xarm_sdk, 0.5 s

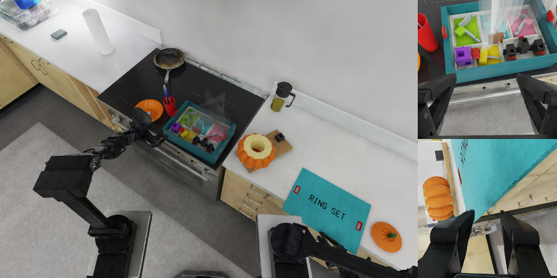R 63 -523 9, 90 22 -37, -36 -9 -93, 32. L 427 208 250, 61 -51 -60, -64 -77 0, 78. Camera -99 -23 1082, 51 2 -86, 5 -100 1
right.set_servo_cartesian([63.3, -523.3, 8.7, -112.0, 0.2, -76.2])
right.set_gripper_position(349)
left.set_servo_cartesian([426.9, 207.7, 250.3, 179.6, -53.2, -39.4])
left.set_gripper_position(850)

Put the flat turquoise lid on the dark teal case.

right.set_servo_cartesian([81.2, -518.0, 1.2, -111.8, 0.0, -76.0])
right.set_gripper_position(331)
left.set_servo_cartesian([427.0, 207.6, 250.3, 179.7, -53.1, -39.4])
